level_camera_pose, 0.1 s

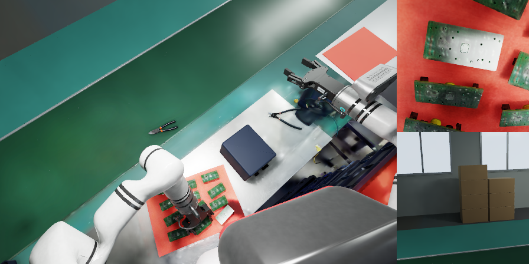R 281 494 402, -53 25 81, 84 2 54, 64. L 9 708 -5, 27 90 -35, 79 0 61, 57. Camera 734, 0 92 38, 100 0 0
R570624350447525581584502554064 L502677249527590465579500561057

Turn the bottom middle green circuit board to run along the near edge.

L502678249529589465576500564051
